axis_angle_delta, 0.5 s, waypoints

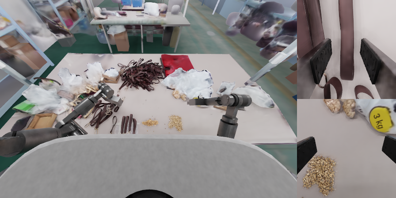R 481 -376 202, 50 1 -86, 1 -100 -1, 94. L 547 302 44, 12 -5 -99, -36 -93 0, 39. Base. Head 0 55. Camera 64 3 846, 58 -1 -82, 1 -100 1

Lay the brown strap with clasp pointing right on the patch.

right position: 0.0 0.0 0.0
left position: 0.0 0.2 -1.9; rotation: 0.68 -0.05 0.73 0.1; gripper: 3.9
base: 0.0 0.0 0.0
